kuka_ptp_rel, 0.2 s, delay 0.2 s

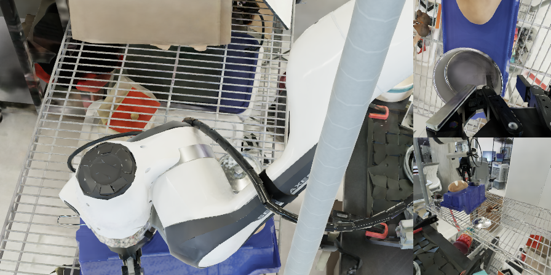R joints 23 50 5 -74 -15 121 14, 677 312 154, 5 -13 -99, -34 93 -14, 40. Camera 478 701 1130, 11 -54 -84, -98 -20 0

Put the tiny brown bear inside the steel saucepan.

PTP_REL {A1 0.01, A2 -0.17, A3 0.04, A4 0.02, A5 0.00, A6 -0.22, A7 -0.02}
GRIP(39.5)
